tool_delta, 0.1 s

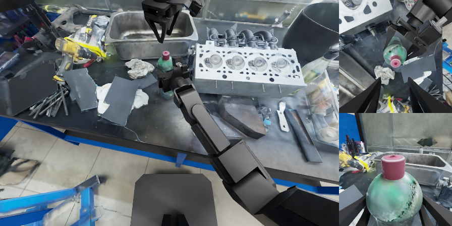R -15 343 405, -42 0 91, 91 0 42, 70. L -16 219 405, 0 100 1, -49 1 -87, 45. Base. Camera 515, 0 87 50, 100 1 0

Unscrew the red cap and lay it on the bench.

R500500500500500500460 L496497519501497498499 B500500500
